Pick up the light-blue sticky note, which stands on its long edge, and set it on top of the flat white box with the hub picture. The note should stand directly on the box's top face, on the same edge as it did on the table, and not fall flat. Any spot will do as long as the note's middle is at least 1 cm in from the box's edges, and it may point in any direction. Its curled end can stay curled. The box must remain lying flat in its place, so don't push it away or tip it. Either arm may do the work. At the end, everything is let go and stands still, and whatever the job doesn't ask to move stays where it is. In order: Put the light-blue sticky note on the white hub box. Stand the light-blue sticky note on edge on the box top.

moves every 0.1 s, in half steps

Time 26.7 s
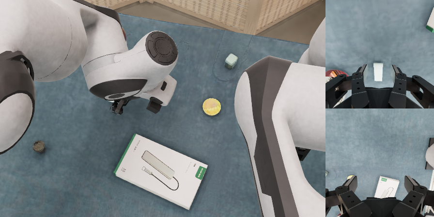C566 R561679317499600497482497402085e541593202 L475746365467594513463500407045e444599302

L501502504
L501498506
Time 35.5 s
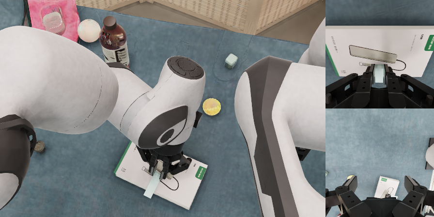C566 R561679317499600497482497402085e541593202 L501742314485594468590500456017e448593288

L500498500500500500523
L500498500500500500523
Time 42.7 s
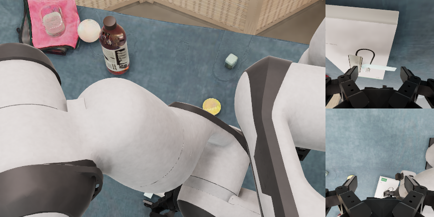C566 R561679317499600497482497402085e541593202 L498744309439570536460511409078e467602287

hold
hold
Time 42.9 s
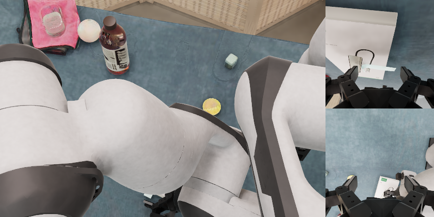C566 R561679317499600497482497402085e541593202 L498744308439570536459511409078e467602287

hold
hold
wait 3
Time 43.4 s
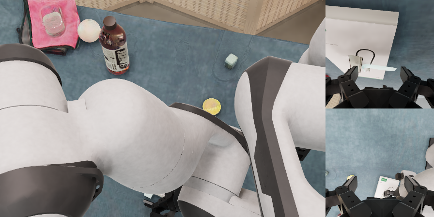C566 R561679317499600497482497402085e541593202 L498744309439570536459511409078e467602287

L500498500500500500472
L500498500500500500472
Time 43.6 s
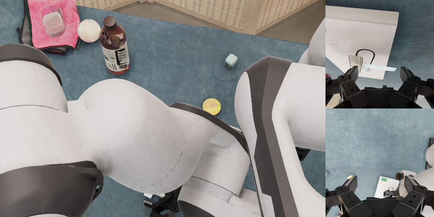C566 R561679317499600497482497402085e541593202 L498744309439570536459511409070e467602287

L500498500500500500472
L500498500500500500486
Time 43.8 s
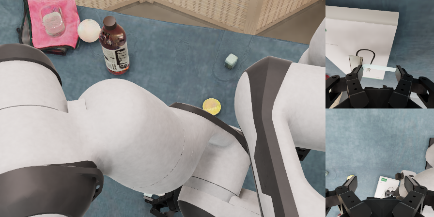C566 R561679317499600497482497402085e541593202 L498744309439570536459511409060e467602287

L498498500500500500490
L498498500500500500490
L498498500500500500490
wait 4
L498468500
L498438500
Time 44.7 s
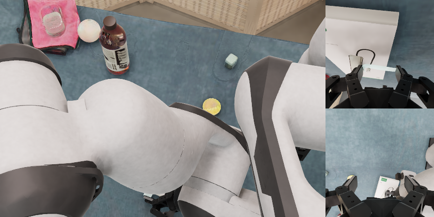C566 R561679317499600497482497402085e541593202 L498744309439570536459512409060e467602286

L498440500
L497446496
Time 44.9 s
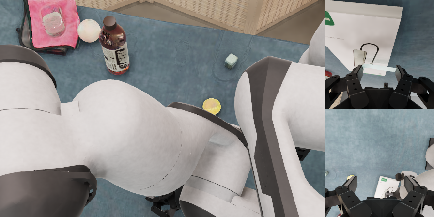C566 R561679317499600497482497402085e541593202 L498741309439570537459512410060e466601285

L494462493
L488478490
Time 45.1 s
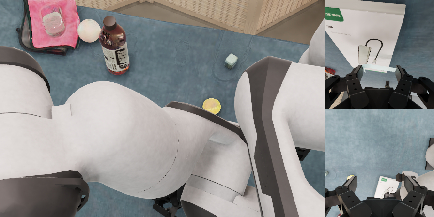C566 R561679317499600497482497402085e541593202 L500738310440570539458514410060e464599284

L483486487495498503490
L483490487495498503490
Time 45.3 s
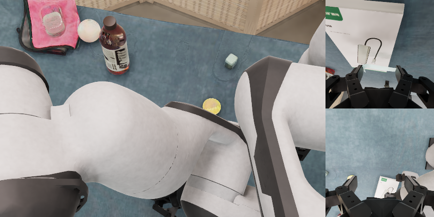C566 R561679317499600497482497402085e541593202 L499738309439570538459513410060e464599284

L486490491
L491490494
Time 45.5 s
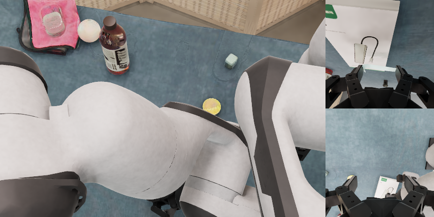C566 R561679317499600497482497402085e541593202 L498738309438570536459511409060e464599283

L496490499
L498492500
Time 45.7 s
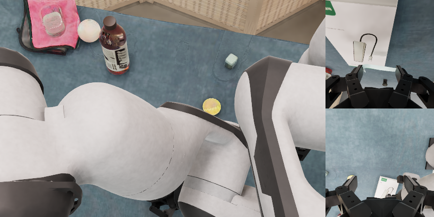C566 R561679317499600497482497402085e541593202 L498737308438570536459511409060e463598283

hold
hold
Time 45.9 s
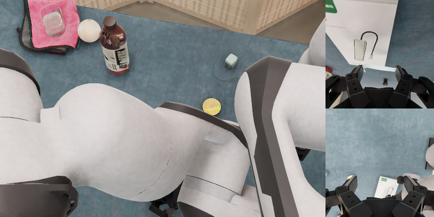C566 R561679317499600497482497402085e541593202 L498736309439570537459511410060e462597282

L502504500
L502506498
L502506500
L502506500
L502506500
L502506500
L502506500
L504502501487506488490
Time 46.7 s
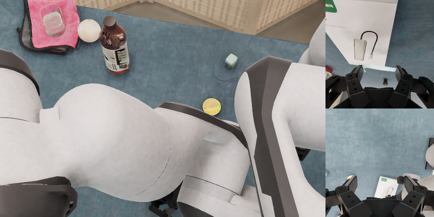C566 R561679317499600497482497402085e541593202 L498736309439570536459511410060e462597282

L505498503475512478490
L502490508467516470490
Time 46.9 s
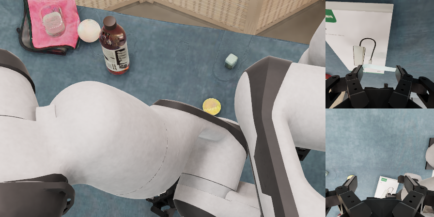C566 R561679317499600497482497402085e541593202 L499738308444576532457506410060e460596282

L495476515467518466490
L490468520469520466490
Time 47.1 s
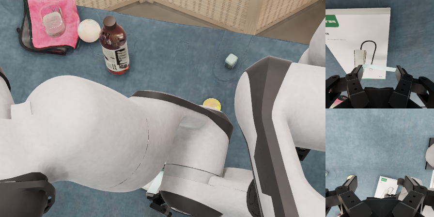C566 R561679317499600497482497402085e541593202 L500738309452584525454500411060e455594280

L490466520469520466490
L491470518471520465490
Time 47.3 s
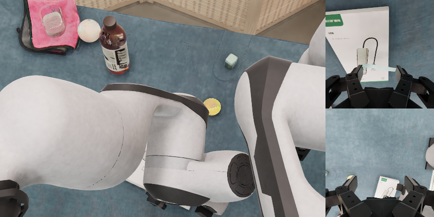C566 R561679317499600497482497402085e541593202 L500737310461590519449496414060e450591277

L493476516471520465490
L493482518470522463490
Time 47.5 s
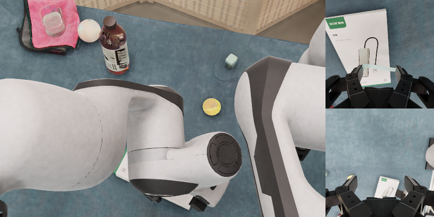C566 R561679317499600497482497402085e541593202 L501735311470595512445493417060e446589274

L493484518469522466490
L494486520469522466490
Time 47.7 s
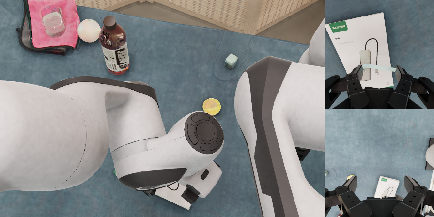C566 R561679317499600497482497402085e541593202 L501735312480598503440490421060e443588272

L494488520469520466490
L496490519471520465490
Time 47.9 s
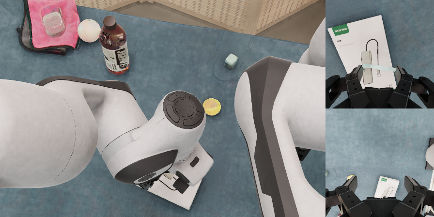C566 R561679317499600497482497402085e541593202 L501735313489599494435488425060e441588271

L498490519471520465490
L500492518469520468490
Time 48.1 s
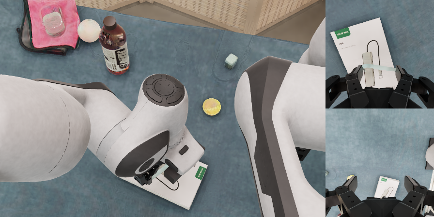C566 R561679317499600497482497402085e541593202 L501734314498599486431489429060e441587272

L500492518469522468490
L504494518467522468490
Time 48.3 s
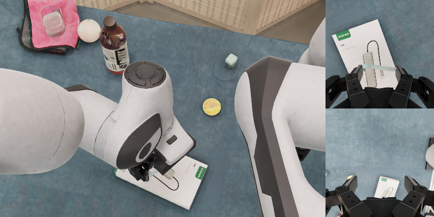C566 R561679317499600497482497402085e541593202 L500734315506597478426490434060e440587273

L509494516463522467490
L516498519461522467490
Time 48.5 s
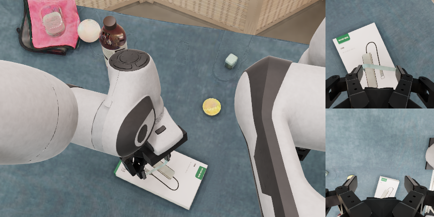C566 R561679317499600497482497402085e541593202 L499733316513594470422491439060e439588274

L520506520458520466490
L523516522458520466490
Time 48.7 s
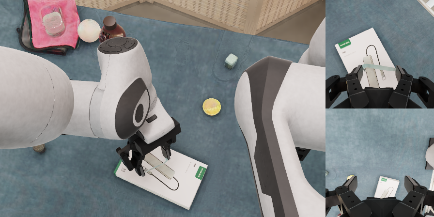C566 R561679317499600497482497402085e541593202 L499732317519590461418493444060e439588277

L523522522456520466490
L522528518456522464490
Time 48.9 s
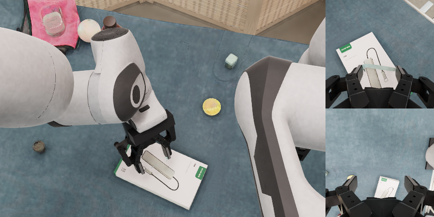C566 R561679317499600497482497402085e541593202 L499732318524584451414494449060e440590283

L522530516456522464490
L521538514466514474490
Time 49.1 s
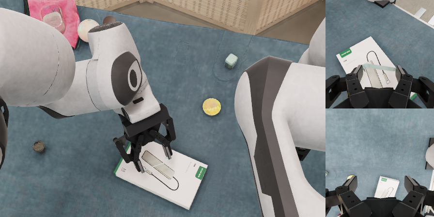C566 R561679317499600497482497402085e541593202 L499733318528577442411497454060e441593290

L519542513478508484490
L518540509486504493490
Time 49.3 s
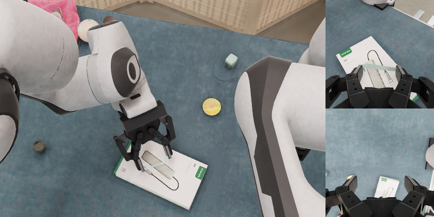C566 R561679317499600497482497402085e541593202 L500736319529573439411498455060e442595296

L517530505491504496490
L515524505493502497490
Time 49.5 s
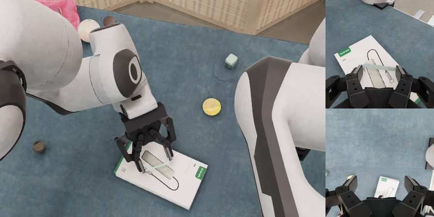C566 R561679317499600497482497402085e541593202 L500738319529572437410498456060e443597298

L513522505
L513524505
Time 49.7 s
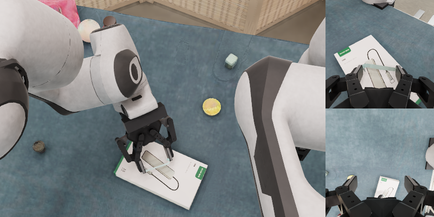C566 R561679317499600497482497402085e541593202 L500739319529572437410498456060e443597299

L513528505
L512526508
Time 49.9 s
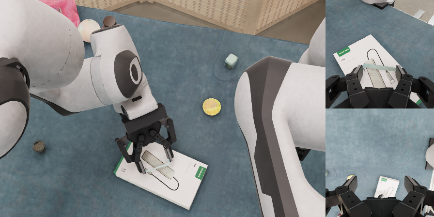C566 R561679317499600497482497402085e541593202 L500739319529572437410498456060e443598300

L512524508
L512520508
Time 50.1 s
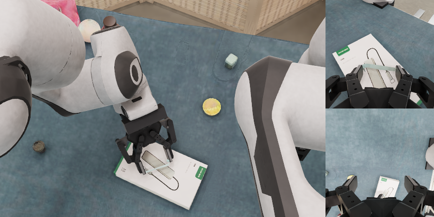C566 R561679317499600497482497402085e541593202 L500740318529571436410498456060e443598300

L512516508
L512514508
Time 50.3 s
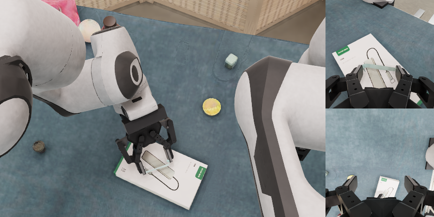C566 R561679317499600497482497402085e541593202 L500740318529571436410498456060e443598300

L512514508
L512514508
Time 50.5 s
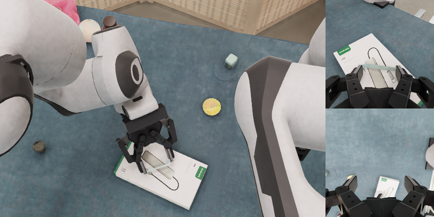C566 R561679317499600497482497402085e541593202 L501741319530571436410498456060e444599301

L509512504
L505508503
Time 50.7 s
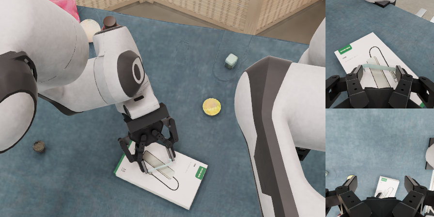C566 R561679317499600497482497402085e541593202 L502742320530570436410498456060e444600303

hold
hold
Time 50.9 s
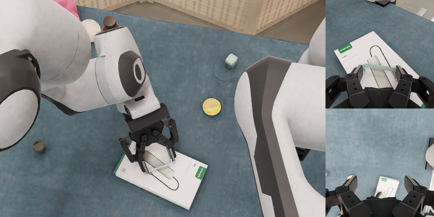C566 R561679317499600497482497402085e541593202 L502743320530570435410498456060e445600304

L500494498
L500494498
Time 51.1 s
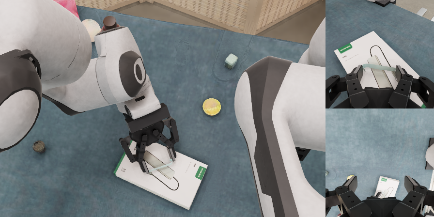C566 R561679317499600497482497402085e541593202 L502743320530570435410498456060e445601304

L498494498
L498494498
L498494498
L498494498
L498494498
L498494498
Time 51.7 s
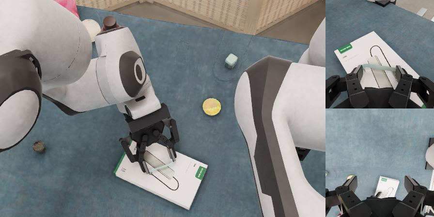C566 R561679317499600497482497402085e541593202 L502743320530570435410498456060e445601304

L498494498502500500514
L498494498502500500511
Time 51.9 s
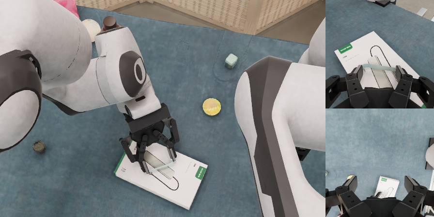C566 R561679317499600497482497402085e541593202 L502743320530570436410498456063e445600304

L498494498502500500511
L497496496
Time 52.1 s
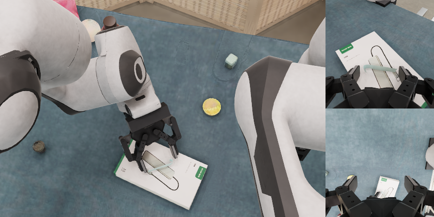C566 R561679317499600497482497402085e541593202 L502742320530571436410498456071e445600303

L495498495
L494500493
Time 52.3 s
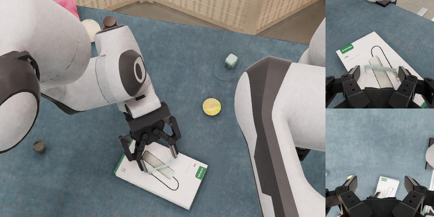C566 R561679317499600497482497402085e541593202 L502742320530571436410499456071e445600303

L496500493
L497500496
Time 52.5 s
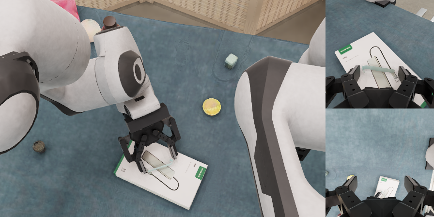C566 R561679317499600497482497402085e541593202 L502742319530571436410498456071e445600303

hold
hold
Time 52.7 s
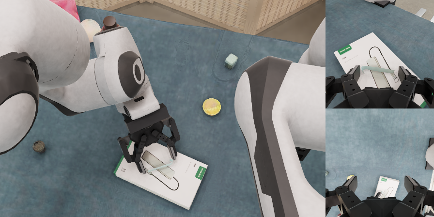C566 R561679317499600497482497402085e541593202 L502742319530571436410498456071e445600302

hold
L500498502500500500514
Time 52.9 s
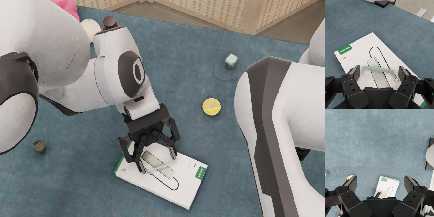C566 R561679317499600497482497402085e541593202 L502742319530571436410498456071e444600302

L501494504500500500514
L495454513500500500514
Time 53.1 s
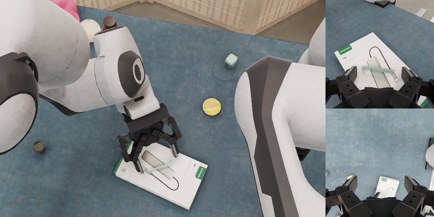C566 R561679317499600497482497402085e541593202 L502742320530571436410499456083e444599302

L491414524
L484374534
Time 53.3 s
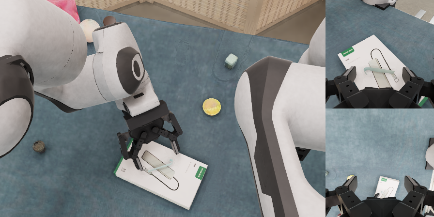C566 R561679317499600497482497402085e541593202 L502737321531570436410500456085e443597299

L478348541
L477382535
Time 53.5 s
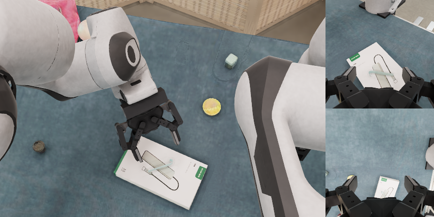C566 R561679317499600497482497402085e541593202 L502726323533570436410502456085e440594293

L476428523500500508500
L480474512498502509500
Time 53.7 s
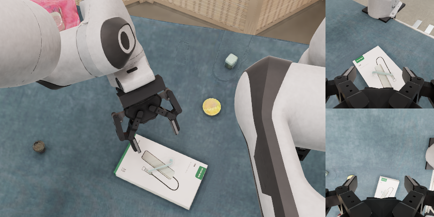C566 R561679317499600497482497402085e541593202 L501719325534571438411503455085e438591288

L482504502496502509500
L482516500494504509500
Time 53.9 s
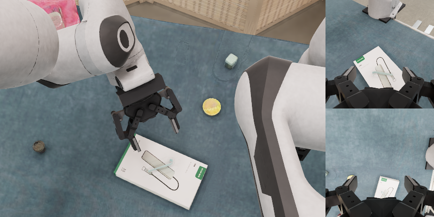C566 R561679317499600497482497402085e541593202 L501718325533571438411503455085e438591287

L482516500494504509500
L488512502493502507500
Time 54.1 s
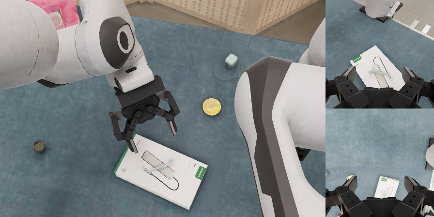C566 R561679317499600497482497402085e541593202 L499719324531571437410500456085e438591288

L495510507495500503500
L502506508
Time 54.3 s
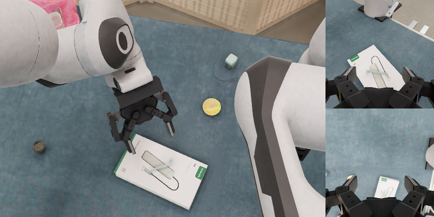C566 R561679317499600497482497402085e541593202 L498720324530571436410498456085e438591289

L506502509
L508498509
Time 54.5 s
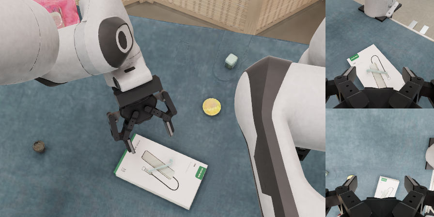C566 R561679317499600497482497402085e541593202 L498720325530570436410498456085e438592290

L507496505
L504496501
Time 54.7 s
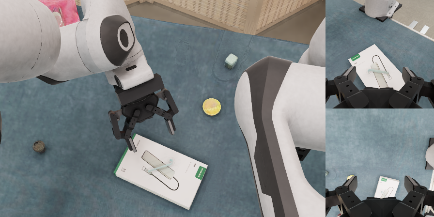C566 R561679317499600497482497402085e541593202 L499720325530570436410498456085e438592290

hold
hold
